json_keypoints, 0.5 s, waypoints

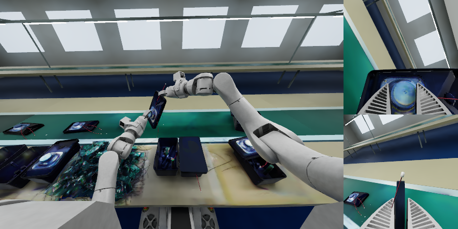R 544 108 367, 66 63 -42, 51 -78 -36, 20. L 505 208 236, 98 -16 -14, 7 -38 92, 47. Base. Camera -116 28 654, 83 2 -56, 1 -100 -2
{"right": {"points": [465.2, 32.2, 416.9, 533.7, 123.3, 374.3, 554.4, 92.0, 359.7]}, "left": {"points": [387.4, 226.9, 252.8, 507.0, 195.2, 267.1, 502.4, 220.8, 205.4]}, "base": [0.0, 0.0, 0.000]}

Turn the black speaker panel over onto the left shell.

{"right": {"points": [464.3, 32.9, 415.2, 537.7, 116.3, 368.8, 548.0, 100.8, 361.5]}, "left": {"points": [387.3, 227.0, 252.3, 507.8, 190.0, 279.2, 501.5, 225.9, 192.4]}}
